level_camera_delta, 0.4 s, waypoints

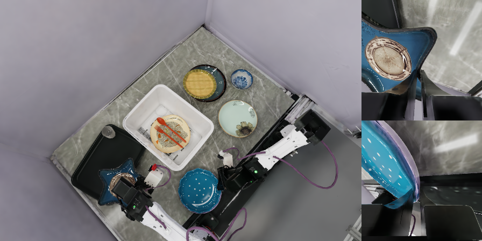R 182 1068 21, -50 86 -6, 82 50 28, 12. L -177 953 -7, -8 95 30, 82 23 -53, 8. Camera 1119, 0 95 30, 100 0 0

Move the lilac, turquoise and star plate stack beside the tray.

R370493435484509514488 L500501500500500500492
